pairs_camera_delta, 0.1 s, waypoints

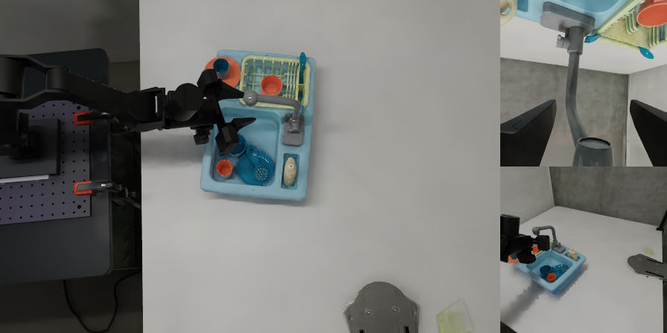R -8 -133 1031, 87 -15 47, -31 -90 30, 60. Camera 1207, -1 -24 -97

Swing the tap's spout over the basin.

position x=-36 y=-18 z=-53 rotation rx=-0.9 ry=+5.2 rz=+11.9 grip=-1
